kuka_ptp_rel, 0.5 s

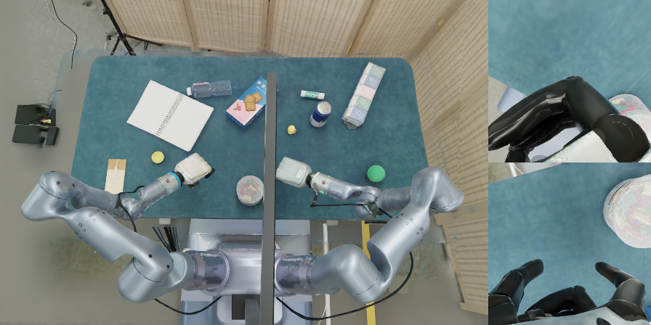R joints 47 -63 0 -108 -97 41 -21, 295 -114 129, -1 0 -100, 21 98 0, 57, tips -5 95 119, -22 142 133, -26 79 87, -42 75 79, -59 69 77. L joints -44 -57 4 -119 74 43 30, 288 173 132, -14 -10 -99, 59 -81 0, 27, tips 2 91 118, 21 118 144, 30 69 105, 44 68 91, 58 62 77. Camera 23 19 1207, 29 1 -96, 3 -100 0

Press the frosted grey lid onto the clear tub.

R: PTP_REL {A1 -0.12, A2 0.16, A3 -0.15, A4 0.03, A5 -0.19, A6 0.23, A7 0.05}
R: GRIP(63.1)
L: GRIP(31.9)
